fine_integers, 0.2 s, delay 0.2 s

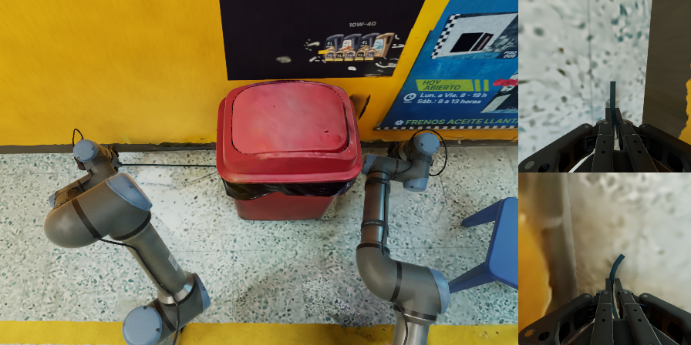R 955 -189 30, 22 23 -95, -85 -42 -30, 7. L 473 788 29, 30 15 -94, 85 42 33, 7. Camera 42 -48 1422, 41 20 -89, 43 -90 0
95472,-18903,2995,-24121,14689,-1078,731,47266,78839,2871,15480,24952,4324,728

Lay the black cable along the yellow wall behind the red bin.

95440,-18820,2371,-24193,14745,-996,4,47195,78679,2348,15464,24966,4125,1
